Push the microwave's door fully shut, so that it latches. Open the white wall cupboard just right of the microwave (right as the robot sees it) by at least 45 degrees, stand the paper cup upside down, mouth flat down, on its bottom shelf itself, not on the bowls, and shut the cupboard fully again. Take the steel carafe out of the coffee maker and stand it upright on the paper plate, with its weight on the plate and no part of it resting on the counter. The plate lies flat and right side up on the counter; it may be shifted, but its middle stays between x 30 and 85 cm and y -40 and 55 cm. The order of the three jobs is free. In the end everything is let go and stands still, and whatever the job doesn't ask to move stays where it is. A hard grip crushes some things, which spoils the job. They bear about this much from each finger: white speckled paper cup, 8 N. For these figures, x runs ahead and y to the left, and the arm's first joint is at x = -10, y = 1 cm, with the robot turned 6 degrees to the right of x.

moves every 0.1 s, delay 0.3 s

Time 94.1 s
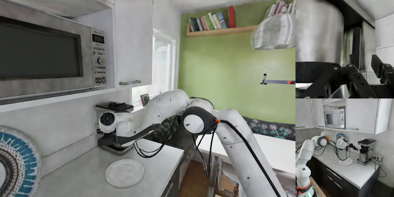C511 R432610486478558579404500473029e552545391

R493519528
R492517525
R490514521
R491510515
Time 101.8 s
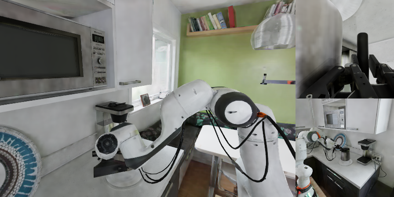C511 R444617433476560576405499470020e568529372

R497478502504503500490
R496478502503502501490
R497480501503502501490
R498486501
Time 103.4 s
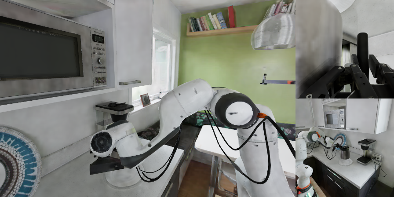C511 R442611433478557579404500473020e567529371

hold
hold
hold
hold
hold
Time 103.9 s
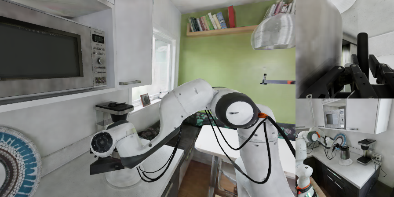C511 R443611433478557579404500473020e568529371

hold
R498514500
R497527501
R496536502
R495539503
R493530504
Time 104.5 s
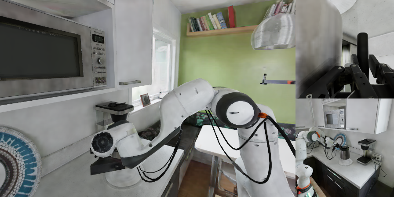C511 R443612432478557579404500472020e568529371

R492525504
R491519504
R492514504502500502490
R492513505502500502490
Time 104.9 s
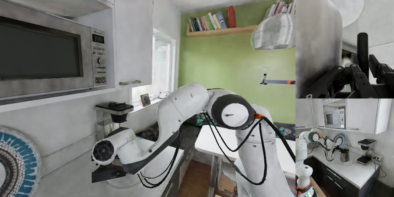C511 R444622432479559578404501473020e565531372

R492512505502500502490
R492510505503499502490
R492510505503499502490
R493511504503500502490
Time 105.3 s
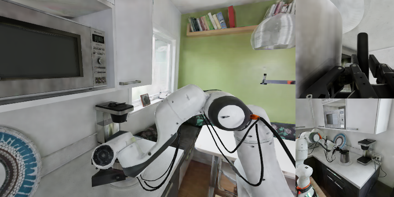C511 R444626432479560577404501473020e563532372

R493510504502500502490
R493509504502500502490
R493508504502500503490
R493506504503500503490
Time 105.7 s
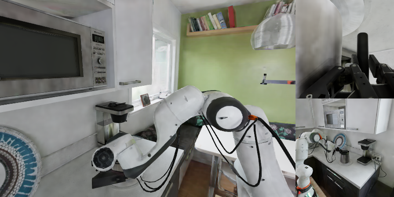C511 R444629432479560578404502473020e562533372

R493505504503500502490
R494504504503500502490
R494503504502500502490
R493503504502500502490
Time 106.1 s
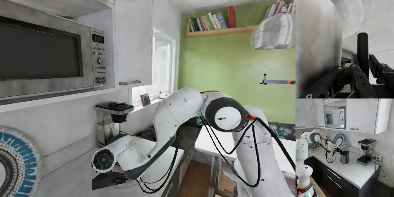C511 R444630432479560577404501473020e561533373

R493503504502500502490
R494503504
R494502503
R495500502
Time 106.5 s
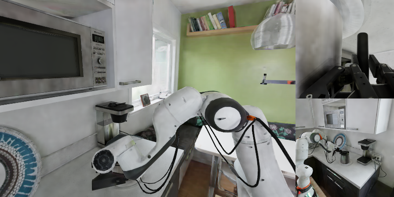C511 R444631432478559578404501473020e561533373

R497501501
R498501501
hold
hold
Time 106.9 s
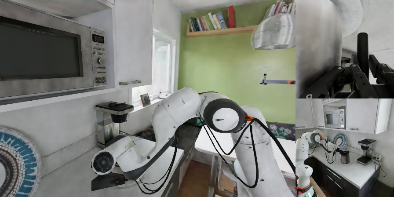C511 R442631433478558579404500473020e560534373

hold
hold
R501501500500500500514
R501501500500500500509
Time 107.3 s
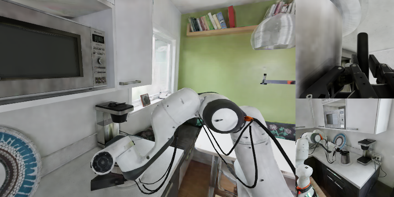C511 R442631433477558579404500473020e559534373

R501501500500500500509
R503504498
R505507496
R505507496
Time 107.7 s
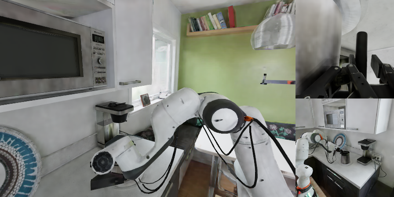C511 R441630434477557579404500472029e559534373

R505507496
R505507496
R504506496
R503504497
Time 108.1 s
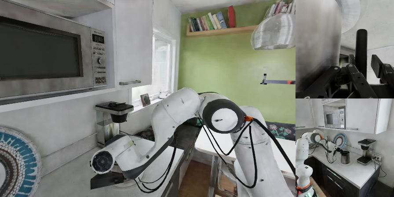C511 R441629434477556579404500472029e559534373

R502502498
hold
R504492489
R507485478
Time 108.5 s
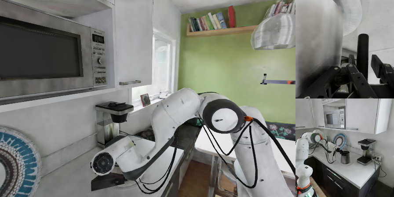C511 R442631433477557579404501472029e559534373

R510477469
R513471465
R515469464
R517469465
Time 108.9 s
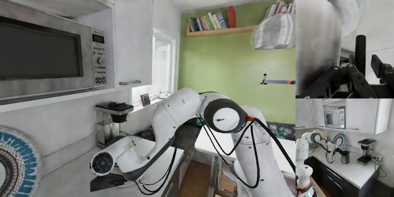C511 R442629429477558578404499472029e561533372

R515478477
R512486488
R508493498
R506497502
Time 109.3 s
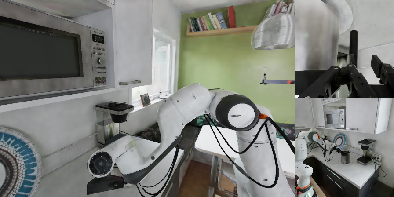C511 R444622419476558578404498473029e566530369

R503498502
R501498501
R500498501
hold
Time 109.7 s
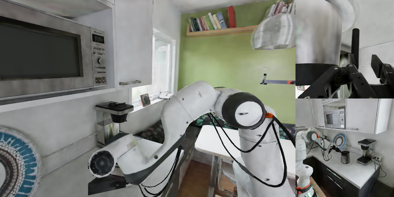C511 R446620417477558579404499473029e568529368

hold
hold
hold
hold
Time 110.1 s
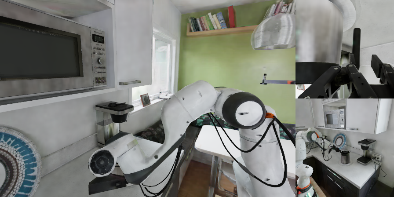C511 R447620417478558579404500473029e569528368

hold
hold
hold
hold
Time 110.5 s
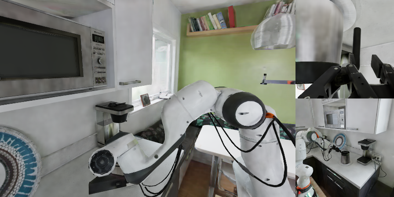C511 R447619417478558579404500473029e569528368

hold
hold
hold
hold
